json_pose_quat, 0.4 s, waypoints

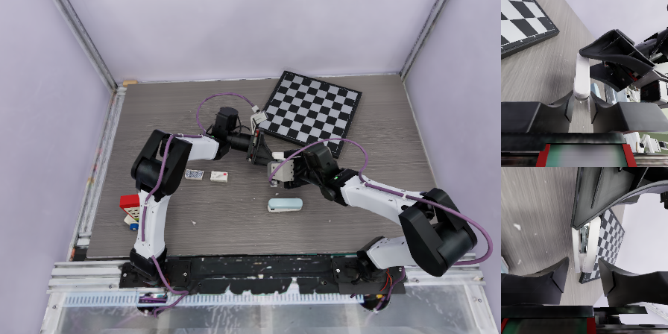R 316 -122 88, 62 47 -62, 71 -1 70, 61. L 323 -53 82, -19 -97 -17, -70 2 72, 29. Camera -176 -5 948, 48 3 -87, -1 -100 -4
{"right": {"position": [0.316, -0.122, 0.088], "rotation": [0.101, 0.570, 0.697, 0.423], "gripper": 0.061}, "left": {"position": [0.323, -0.053, 0.082], "rotation": [0.620, 0.678, -0.352, 0.178], "gripper": 0.029}}

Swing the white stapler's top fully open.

{"right": {"position": [0.284, -0.128, 0.120], "rotation": [0.042, 0.586, 0.693, 0.418], "gripper": 0.062}, "left": {"rotation": [0.621, 0.678, -0.353, 0.177], "gripper": 0.015}}
